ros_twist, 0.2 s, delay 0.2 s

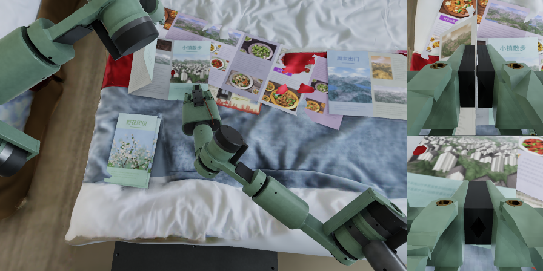R 654 14 19, 80 17 -57, 20 -98 0, 0. L 738 118 227, 53 9 -84, 2 -99 -10, 2. Camera 302 -70 734, 27 7 -96, 7 -100 -6

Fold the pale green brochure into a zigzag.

right_twist: {linear: {x: 0.000, y: 0.000, z: 0.000}, angular: {x: 0.00, y: 0.00, z: 0.00}}
right_gripper: {position: 0.000}
left_twist: {linear: {x: -0.002, y: -0.045, z: -0.043}, angular: {x: -0.09, y: 0.00, z: 0.01}}
left_gripper: {position: 0.000}
